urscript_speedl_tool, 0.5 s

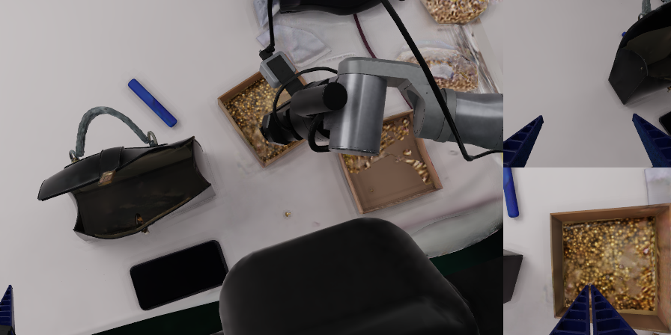R 42 1031 252, -39 90 21, 79 21 58, 5. L -401 898 -29, 8 59 81, 100 -2 -9, 103. Camera 1096, 0 99 16, 100 0 0

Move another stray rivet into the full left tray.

speedl(in_tool([-0.022, 0.011, 0.052, 0.00, 0.00, 0.00]), a=5) # right
rq_move(255) # right
speedl(in_tool([0.000, 0.000, 0.000, 0.00, 0.00, 0.00]), a=5) # left
rq_move(0) # left
